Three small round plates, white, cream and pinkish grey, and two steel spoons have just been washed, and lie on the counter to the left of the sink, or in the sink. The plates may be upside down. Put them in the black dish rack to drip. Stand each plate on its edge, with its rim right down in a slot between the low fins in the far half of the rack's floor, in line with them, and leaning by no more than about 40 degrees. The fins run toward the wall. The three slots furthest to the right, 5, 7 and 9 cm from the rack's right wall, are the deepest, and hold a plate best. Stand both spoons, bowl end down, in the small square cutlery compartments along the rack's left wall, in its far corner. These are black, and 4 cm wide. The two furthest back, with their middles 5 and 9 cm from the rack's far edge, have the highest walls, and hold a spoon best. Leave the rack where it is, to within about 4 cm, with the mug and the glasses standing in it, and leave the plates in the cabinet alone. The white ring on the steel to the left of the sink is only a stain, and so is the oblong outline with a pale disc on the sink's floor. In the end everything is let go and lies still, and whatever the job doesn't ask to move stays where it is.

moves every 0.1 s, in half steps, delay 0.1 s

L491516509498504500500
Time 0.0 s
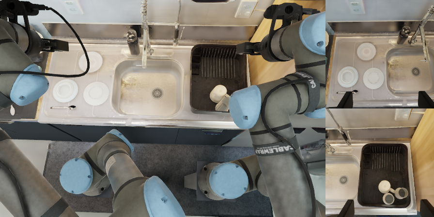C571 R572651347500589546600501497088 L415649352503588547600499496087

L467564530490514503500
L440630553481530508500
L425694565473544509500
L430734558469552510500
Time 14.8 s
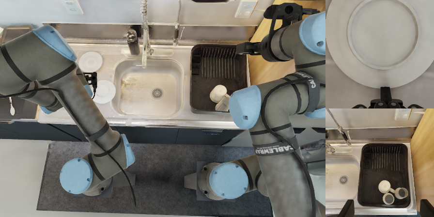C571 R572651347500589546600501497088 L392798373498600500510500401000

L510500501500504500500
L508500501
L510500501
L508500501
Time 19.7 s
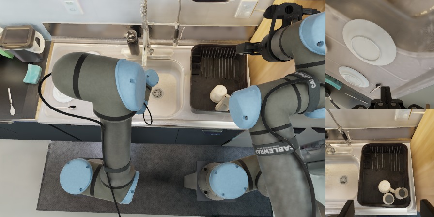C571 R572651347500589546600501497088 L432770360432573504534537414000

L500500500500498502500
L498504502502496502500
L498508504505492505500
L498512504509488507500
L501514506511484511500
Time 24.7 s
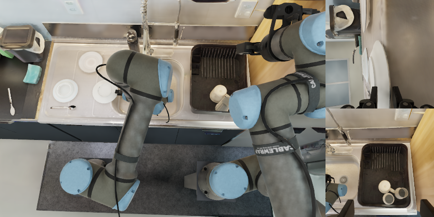C571 R572651347500589546600501497088 L432797374404524517524597496023

L492502501
L494502499
L494502499
L494502499
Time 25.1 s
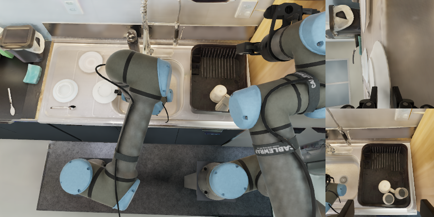C571 R572651347500589546600501497088 L431797374404524517523597496023

L494500499
hold
hold
hold
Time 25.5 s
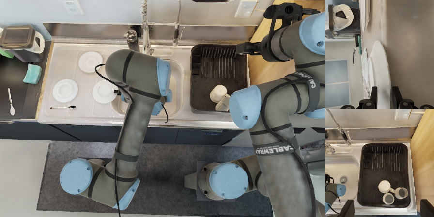C571 R572651347500589546600501497088 L431797374404524517523597495023

hold
L500500500500500500476
L500500500500500500476
L500500500500500500476
L500500500500500500488
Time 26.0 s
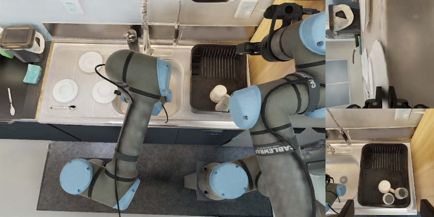C571 R572651347500589546600501497088 L431797374404524517523597495011

L500500500500500500488
L500500500500500500488
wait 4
L500492500
L500484500
L498474500
L498470502
L496466502
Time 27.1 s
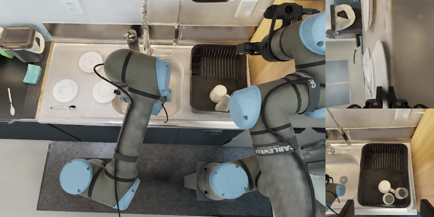C571 R572651347501589546600501497088 L430794374404524517523597495010

L496466502
L494466501
L496466502
L496464502
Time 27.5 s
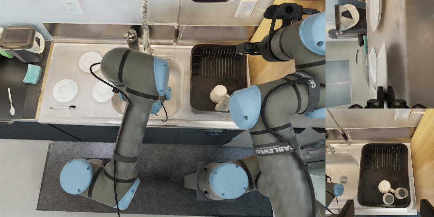C571 R572651347501589546600501497088 L430789374404524517523597495007

L498476502
L496476502
L496474502
L494466503
